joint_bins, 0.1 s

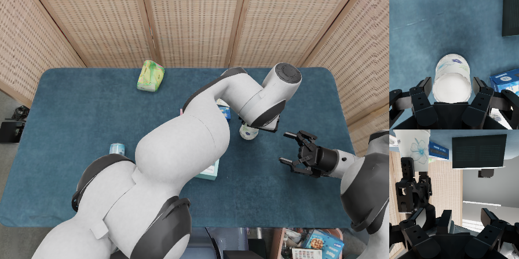R joints -13 37 -31 -124 77 66 -28, 449 -333 166, 32 95 0, -95 32 1, 85. L joints -31 55 -17 -68 16 120 100, 564 -262 88, 0 0 -100, 25 97 0, 64. Camera 237 -29 857, 36 -1 -93, 1 -100 1

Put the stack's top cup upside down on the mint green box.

128 128 128 128 128 128 128 255 128 127 128 127 128 128 128 174
